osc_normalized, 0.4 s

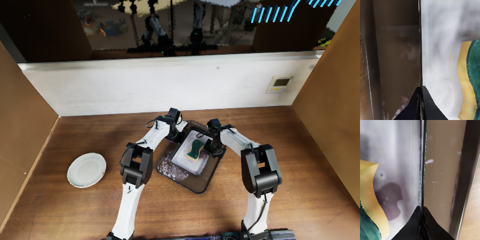R 381 -157 54, 9 10 -99, -55 -82 -13, 3. L 477 -5 61, 17 -35 -92, -55 -81 20, 3. Camera -69 26 889, 65 -3 -76, -6 -100 -1

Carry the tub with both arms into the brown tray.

[0.001, -0.001, -0.038, -0.001, 0.002, -0.003, 1.00, -0.001, -0.001, -0.040, 0.002, -0.004, -0.002, 1.00]
